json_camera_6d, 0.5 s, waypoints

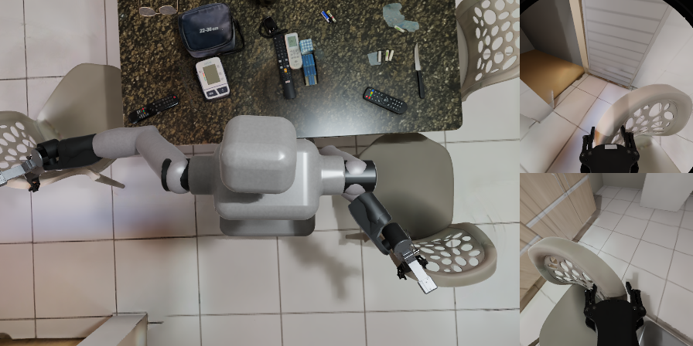R 539 344 1360, 47 56 68, -84 52 16, 68. L -842 28 1400, -66 35 67, -50 -86 -5, 62. Camera 1400, -2 -1 -100
{"right": {"position": [0.539, 0.344, 1.360], "rotation": [0.266, 0.650, -0.712, -0.841, 0.517, 0.158], "gripper": 0.068}, "left": {"position": [-0.842, 0.028, 1.400], "rotation": [-0.561, 0.372, -0.739, -0.505, -0.862, -0.050], "gripper": 0.062}}

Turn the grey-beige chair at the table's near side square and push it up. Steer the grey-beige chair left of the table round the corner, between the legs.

{"right": {"position": [0.542, 0.335, 1.358], "rotation": [0.271, 0.646, -0.713, -0.829, 0.534, 0.168], "gripper": 0.070}, "left": {"position": [-0.838, 0.025, 1.397], "rotation": [-0.572, 0.357, -0.738, -0.496, -0.868, -0.036], "gripper": 0.070}}
